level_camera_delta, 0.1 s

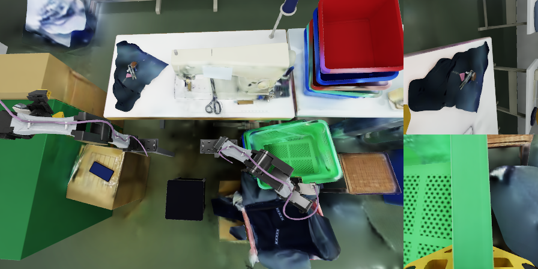R 462 960 -75, 72 64 28, 21 19 -96, 11. L -679 625 266, -12 58 81, 13 -80 59, 93. Camera 952, -7 98 19, 100 7 0

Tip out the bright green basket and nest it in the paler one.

R487527509504501509489 L500500500
